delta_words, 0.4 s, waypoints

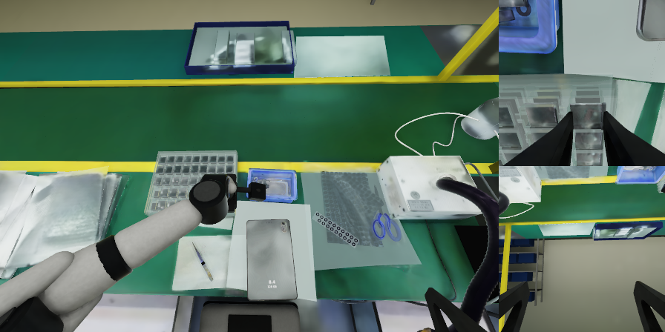R 236 272 -22, 4 61 79, -100 -1 6, 89. L -80 599 201, 0 100 1, -1 1 -100, 25. Camera 652, -2 88 47, 100 3 0

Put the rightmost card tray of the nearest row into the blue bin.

L right 2 up 20 tipaway 0 close 3
